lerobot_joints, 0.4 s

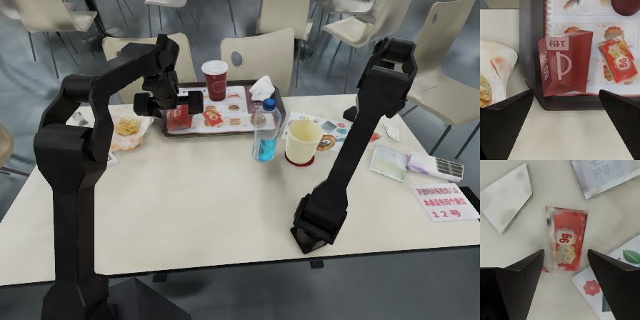R joints -53 136 114 -71 9 113, 246 -601 19, -16 -4 -99, -24 97 0, 55. L joints -31 132 118 -55 -4 -12, 461 -33 75, 33 -12 -94, -32 -95 0, 85. Camera -126 -2 547, 58 -24 -78, -38 -92 0
{"right_j1.pos": -53.0, "right_j2.pos": 136.1, "right_j3.pos": 113.7, "right_j4.pos": -71.4, "right_j5.pos": 9.0, "right_j6.pos": 113.2, "right_grip.pos": 64, "left_j1.pos": -30.8, "left_j2.pos": 132.2, "left_j3.pos": 117.5, "left_j4.pos": -55.2, "left_j5.pos": -4.1, "left_j6.pos": -11.5, "left_grip.pos": 99}

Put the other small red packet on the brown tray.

{"right_j1.pos": -53.0, "right_j2.pos": 136.5, "right_j3.pos": 113.2, "right_j4.pos": -70.6, "right_j5.pos": 9.0, "right_j6.pos": 113.2, "right_grip.pos": 58, "left_j1.pos": -30.8, "left_j2.pos": 132.2, "left_j3.pos": 117.5, "left_j4.pos": -55.2, "left_j5.pos": -4.1, "left_j6.pos": -11.5, "left_grip.pos": 99}
